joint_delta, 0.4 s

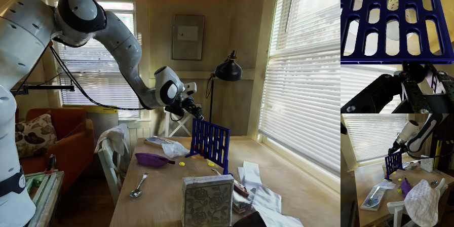R joints 35 35 -20 -108 -9 185 24, 763 233 263, 70 9 -71, -13 99 0, 29. Camera 271 -519 484, 38 90 -22, 92 -39 1

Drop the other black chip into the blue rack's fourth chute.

R499498502499502500499471
